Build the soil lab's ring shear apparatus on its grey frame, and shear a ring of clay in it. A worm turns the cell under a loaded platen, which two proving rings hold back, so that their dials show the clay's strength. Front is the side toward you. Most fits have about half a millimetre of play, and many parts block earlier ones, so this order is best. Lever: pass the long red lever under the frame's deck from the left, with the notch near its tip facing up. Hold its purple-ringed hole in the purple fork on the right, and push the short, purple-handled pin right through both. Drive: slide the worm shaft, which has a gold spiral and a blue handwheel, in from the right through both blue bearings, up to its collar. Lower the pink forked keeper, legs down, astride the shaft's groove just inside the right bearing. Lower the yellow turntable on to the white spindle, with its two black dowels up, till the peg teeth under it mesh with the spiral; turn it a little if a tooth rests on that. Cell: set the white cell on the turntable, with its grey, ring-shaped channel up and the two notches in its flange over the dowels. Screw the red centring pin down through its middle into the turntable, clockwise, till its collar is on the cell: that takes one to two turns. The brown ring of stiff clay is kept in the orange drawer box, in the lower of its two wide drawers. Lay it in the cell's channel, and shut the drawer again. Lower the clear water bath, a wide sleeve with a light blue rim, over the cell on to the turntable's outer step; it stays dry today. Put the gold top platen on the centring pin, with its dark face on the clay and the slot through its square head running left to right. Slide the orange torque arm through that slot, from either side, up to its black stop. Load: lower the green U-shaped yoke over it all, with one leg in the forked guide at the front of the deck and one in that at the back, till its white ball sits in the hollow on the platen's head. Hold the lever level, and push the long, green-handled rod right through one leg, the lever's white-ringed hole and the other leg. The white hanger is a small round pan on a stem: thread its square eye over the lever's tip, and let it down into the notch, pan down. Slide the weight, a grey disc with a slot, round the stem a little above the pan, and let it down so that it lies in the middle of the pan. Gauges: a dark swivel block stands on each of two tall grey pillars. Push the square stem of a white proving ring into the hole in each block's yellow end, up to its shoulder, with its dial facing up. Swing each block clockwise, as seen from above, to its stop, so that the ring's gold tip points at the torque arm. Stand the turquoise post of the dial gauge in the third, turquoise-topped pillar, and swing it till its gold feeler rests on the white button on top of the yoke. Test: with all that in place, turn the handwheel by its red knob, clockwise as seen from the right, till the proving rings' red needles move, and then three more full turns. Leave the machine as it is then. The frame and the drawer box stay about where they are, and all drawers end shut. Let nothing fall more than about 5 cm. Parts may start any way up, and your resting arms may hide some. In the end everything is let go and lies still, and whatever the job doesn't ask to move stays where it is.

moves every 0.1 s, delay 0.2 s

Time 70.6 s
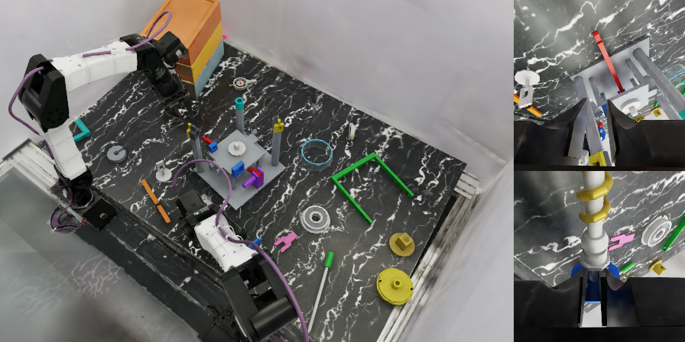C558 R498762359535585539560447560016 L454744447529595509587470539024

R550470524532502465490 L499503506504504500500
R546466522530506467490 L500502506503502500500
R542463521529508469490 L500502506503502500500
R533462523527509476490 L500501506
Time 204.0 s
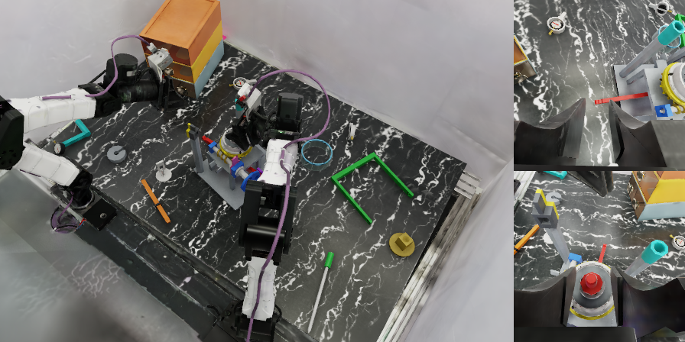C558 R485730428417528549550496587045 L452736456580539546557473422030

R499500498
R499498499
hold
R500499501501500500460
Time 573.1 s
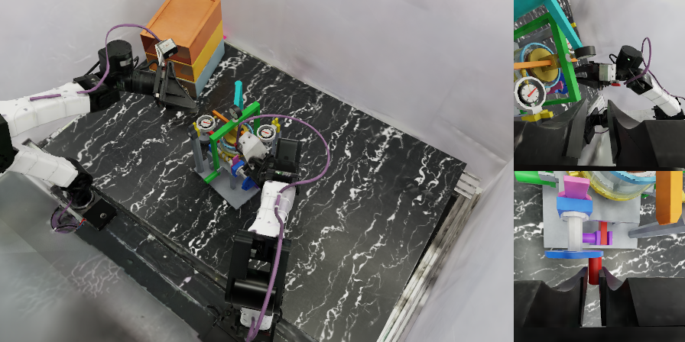C558 R506748400461569561569477569015 L467704424599512494509408461026

R499523500
R497524498
R495524496
R494524493
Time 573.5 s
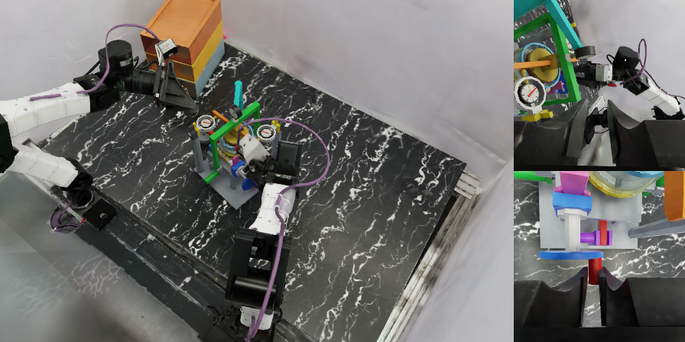C558 R506751401462568563569476568015 L467704424599512494509408461026

R493522491
R492520490
R492518489498502498500
R490516488498502498500
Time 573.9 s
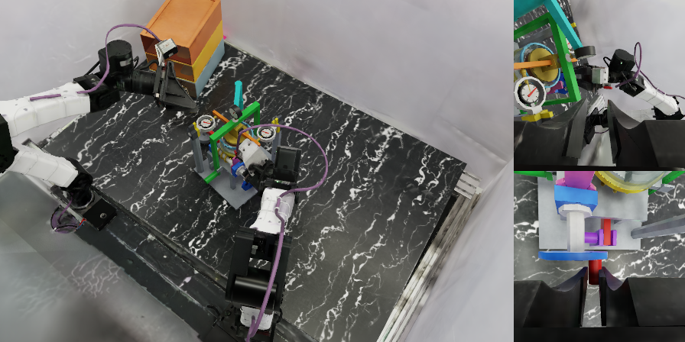C558 R505754400462567564569474568015 L467704424599512494509408461026

R489516486497501499500
R487517485496501500500
R487517485495501501500
R487516485495501501500
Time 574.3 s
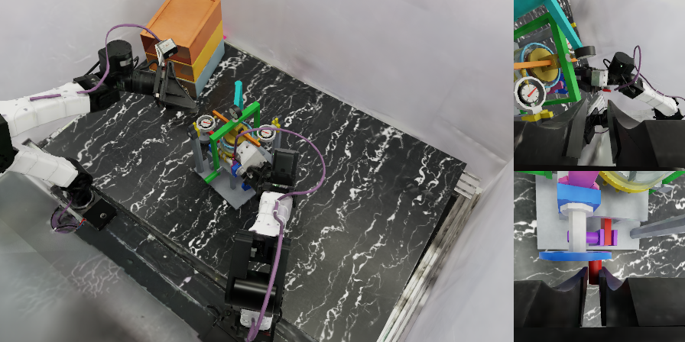C558 R505754400464566566568471567015 L467704424599512494509408461026

R487516485494501502500
R487516485494501502500
R488516485494501502500
R488516485494501503500
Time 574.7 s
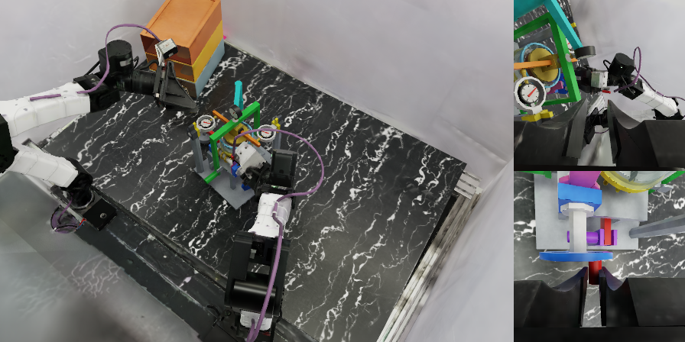C558 R505754400465566566568470567015 L467704424599512494509408461026

R489515486494500503500
R493508490496500502500
R497505494
R498505495
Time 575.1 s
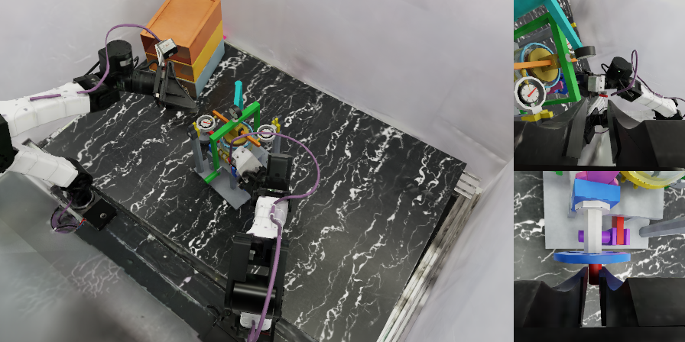C558 R503757398464567565569472567015 L467704424599512494509408461026

R498505495
R498505495
R498504496
R499504496
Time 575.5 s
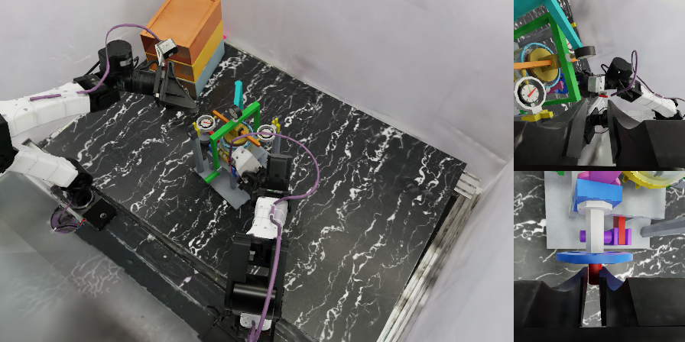C558 R503757397464567565569473567015 L467704424599512494509408461026

R499504496
R499504496
R499504496
R499504497
R499504497
R499504497
R499504497
R499504497
R499503497
R499503497
R500503498
R500503498
R499503498
R499503498
R499502498
R500502498
R500502498
R499502498
R499502498
R496502496
R493502493498499501500
R491502490
R489501488
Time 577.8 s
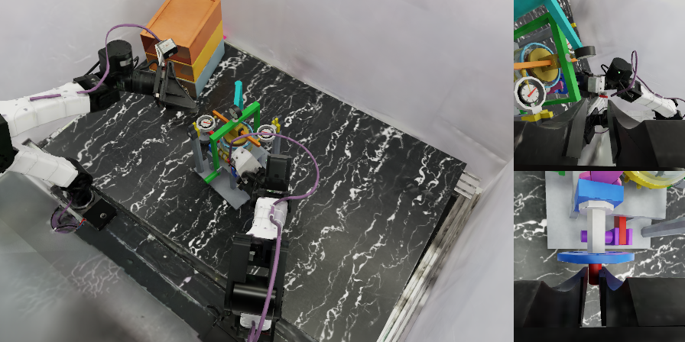C558 R502757397464568564569473567015 L467704424599512494509408461026

R489499488
R489497489
R490494489
R490492489
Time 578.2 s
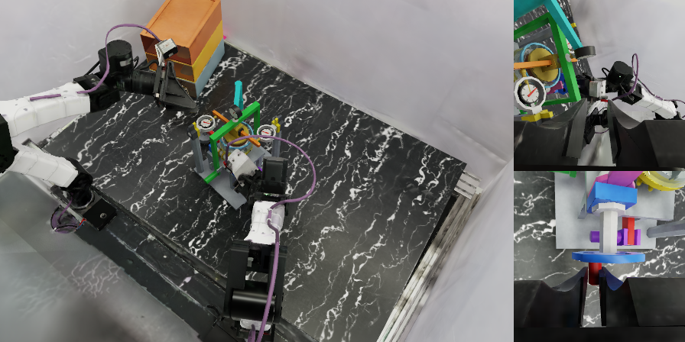C558 R500757395463568564569473568015 L467704424599512494509408461026

R490489490
R491486491
R493484492
R494482493
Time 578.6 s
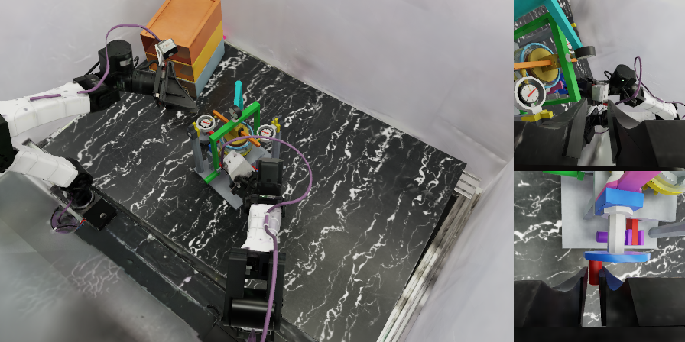C558 R498755393464568564569473568015 L467704424599512494509408461026

R496479495
R498477497
R501476500
R503474502
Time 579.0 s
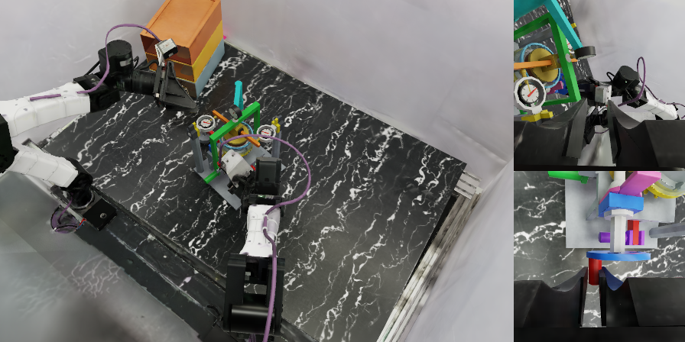C558 R497753392464569563569474568015 L467704424599512494509408461026

R505473505
R507473508
R510474511504500500500
R512475513504499500500
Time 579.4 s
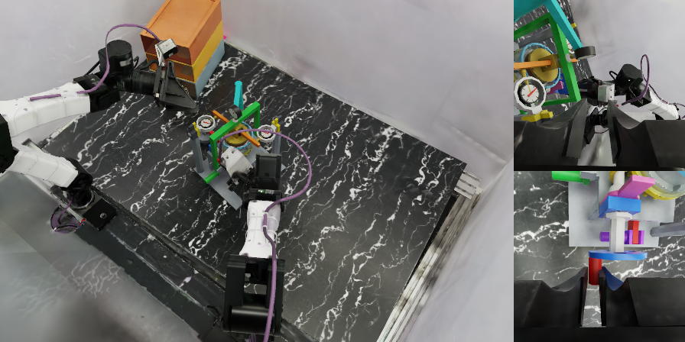C558 R497751391463571561569477569015 L467704424599512494509408461026

R514475516506499500500
R517474519507499499500
R516474519509499497500
R519475521510500496500
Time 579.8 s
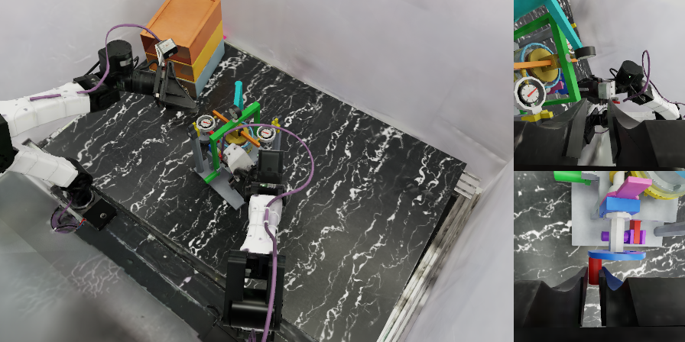C558 R497751391461572557570483570015 L467704424599512494509408461026

R521476523511500494500
R522476525512500494500
R524477527512500493500
R525478527512500493500
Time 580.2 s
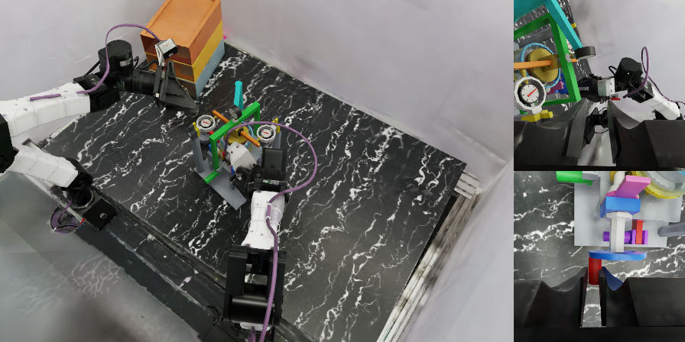C558 R497751391458572555570487571015 L467704424599512494509408461026

R527478529513501492500
R527477529514501491500
R527475529515501490500
R526473528516501489500
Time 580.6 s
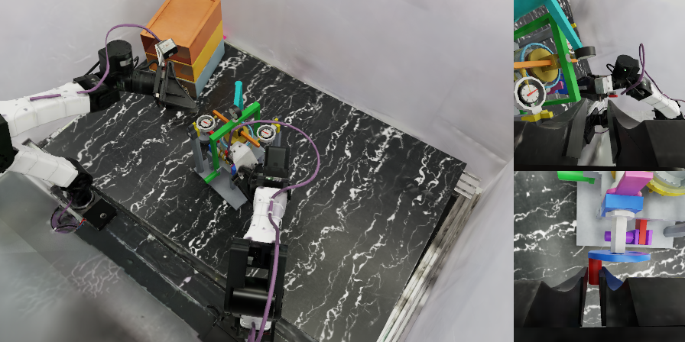C558 R497752391455573552569491571015 L467704424599512494509408461026

R526472528516501489500
R526472528516501489500
R526472528516501489500
R526473528516502489500
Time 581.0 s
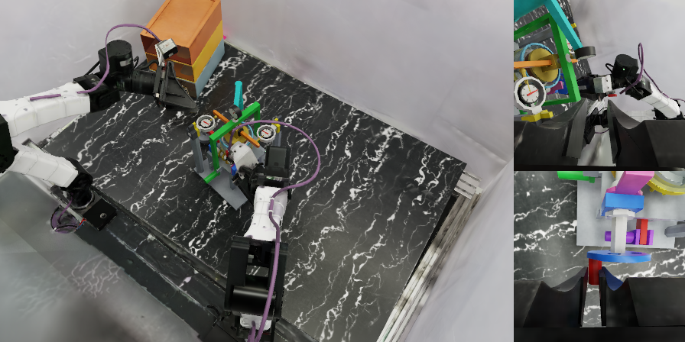C558 R497752391455573552569492572015 L467704424599512494509408461026

R524474528516502490500
R520476527515502491500
R516478526514503492500
R513480525514503494500
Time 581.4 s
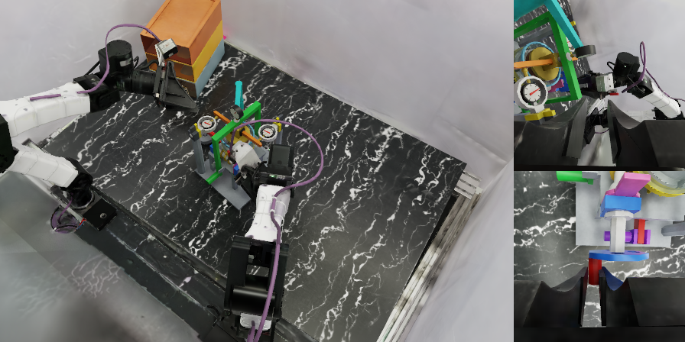C558 R499751392456573552568489573015 L467704424599512494509408461026

R511483524513503495500
R509484523512503496500
R508484522512503496500
R507484521512503497500
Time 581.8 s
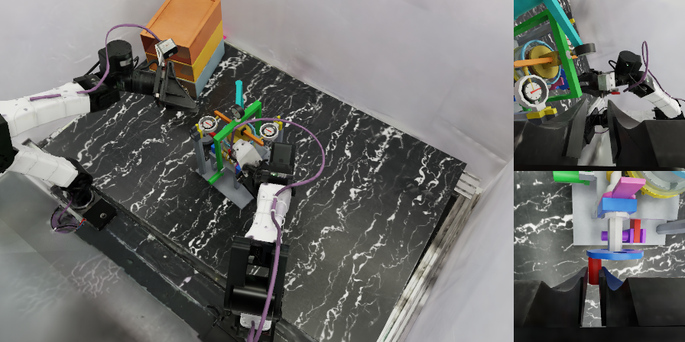C558 R501750393458574553567486573015 L467704424599512494509408461026

R506485521512502497500
R506486520511502498500
R505488520510502499500
R504489519510502499500
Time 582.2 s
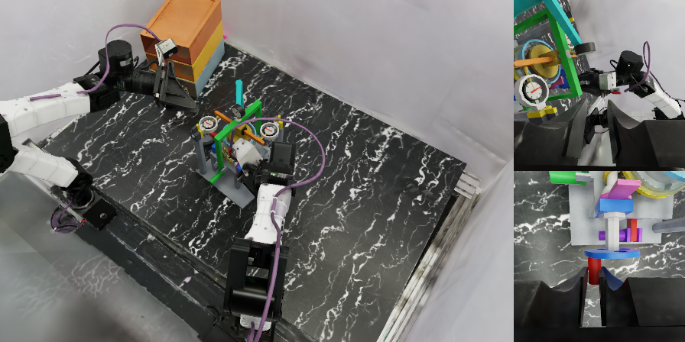C558 R502749393459573554567484572015 L467704424599512494509408461026

R504489519510502499500
R504489519510502499500
R504489519509502499500
R504489519509502499500
R504489519509502499500
R504489519509502499500
R504489519509502499500
R504489519509502499500
R504489519509502499500
R500500500500500500500
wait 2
